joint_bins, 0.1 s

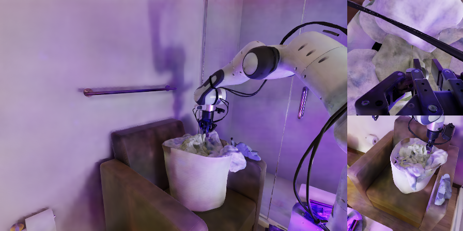R joints -27 49 -5 -77 7 128 -118, 648 -387 70, 6 -3 -100, -99 9 -6, 22. Camera 116 532 439, 65 -73 -23, -75 -66 1

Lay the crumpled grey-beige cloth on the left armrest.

128 129 128 128 128 129 128 64
